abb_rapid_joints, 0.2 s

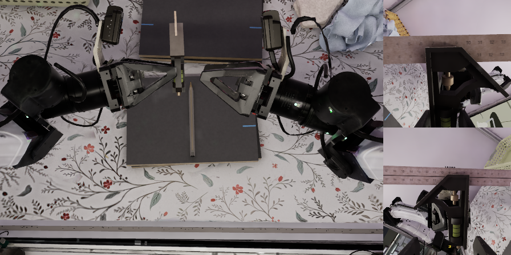R joints 45 99 40 67 -29 63, 274 -19 239, 28 95 12, 52 -4 -85, 58. L joints -38 100 39 66 39 -63, 281 43 225, 22 -97 9, -51 -4 86, 27. Camera -7 -1 875, 30 1 -95, 1 -100 -1
T_ROB_R: MoveAbsJ [44.7,99.3,40.2,66.5,-29.3,62.6], vmax, fine, tool0;
T_ROB_R: g_MoveTo 58.1;
T_ROB_L: MoveAbsJ [-38.4,100.0,39.5,66.2,38.9,-63.0], vmax, fine, tool0;
T_ROB_L: g_MoveTo 27.4;

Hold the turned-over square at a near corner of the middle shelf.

T_ROB_R: MoveAbsJ [45.2,101.7,40.5,68.7,-29.9,62.6], vmax, fine, tool0;
T_ROB_R: g_MoveTo 58.9;
T_ROB_L: MoveAbsJ [-38.5,99.7,41.2,66.6,39.4,-62.8], vmax, fine, tool0;
T_ROB_L: g_MoveTo 0.0;
